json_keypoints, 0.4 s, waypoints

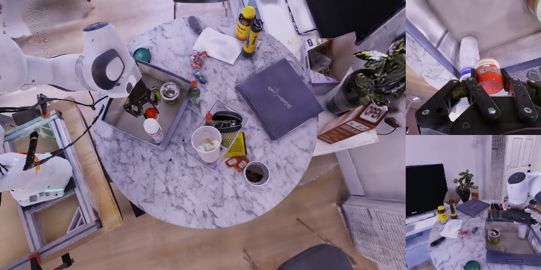R 441 28 170, 3 -44 -90, 98 19 -6, 44. Camera 500 -288 942, 10 20 -98, 90 -44 0
{"arm": {"points": [437.0, 81.5, 277.1, 409.3, 22.4, 171.5, 471.8, 34.3, 167.7]}}

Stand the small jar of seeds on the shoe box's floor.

{"arm": {"points": [446.3, 89.9, 160.0, 443.2, 37.5, 51.5, 466.1, 41.2, 51.5]}}
